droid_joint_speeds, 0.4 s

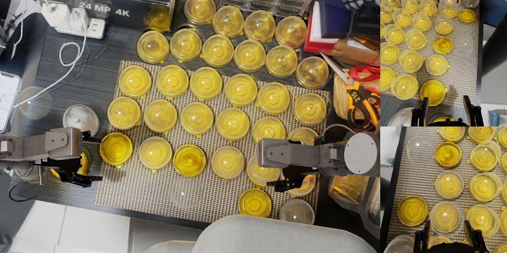R joints 42 63 -83 -121 21 34 32, 243 -87 50, 0 50 -87, 100 0 0, 60. L joints -7 97 56 -112 -34 -16 -36, 228 258 94, 7 -69 -72, -99 -11 1, 64. Camera 93 69 1116, 20 1 -98, 6 -100 0

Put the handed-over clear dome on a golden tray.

[0.00, 0.00, 0.00, 0.01, 0.00, 0.00, 0.00, 0.17, 0.03, 0.27, 0.10, 0.37, 0.05, -0.22, -0.07, 0.08]
